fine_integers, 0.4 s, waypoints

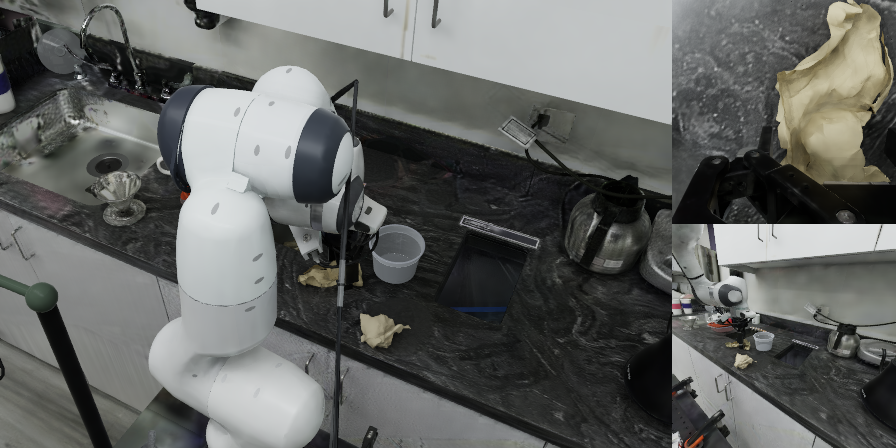R 450 69 14, -1 0 -100, 69 72 0, 85. Camera -344 -322 986, 65 33 -68, 46 -89 0
44965,6946,1377,-11671,-29105,37,8477

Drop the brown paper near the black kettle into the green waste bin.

44917,6873,1398,-11682,-29137,57,2665
